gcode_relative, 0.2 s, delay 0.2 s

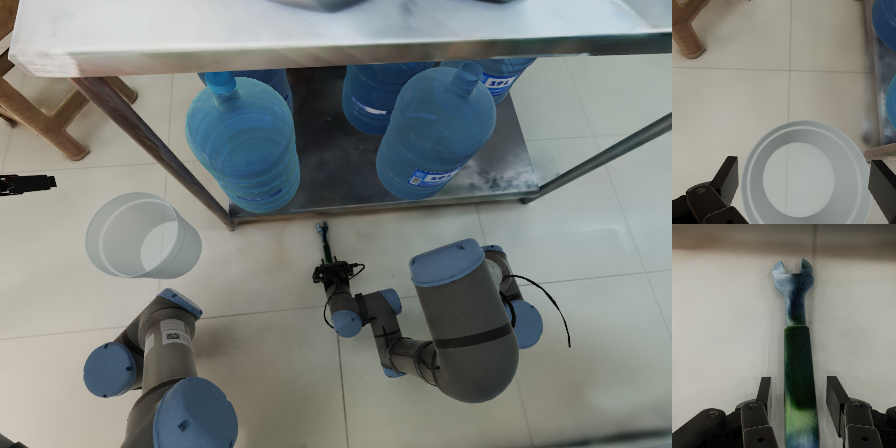R 248 -41 26, 69 8 -72, 11 -99 0, 40. L 373 546 521, 48 -1 -88, 1 -100 1, 87. Camera 77 4 1089, 28 -7 -96, -10 -99 5

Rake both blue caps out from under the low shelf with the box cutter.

T1 G91 G1 X-7.0 Y-0.9 Z-0.8 A0.4 B-4.5 C-0.1 S40.4
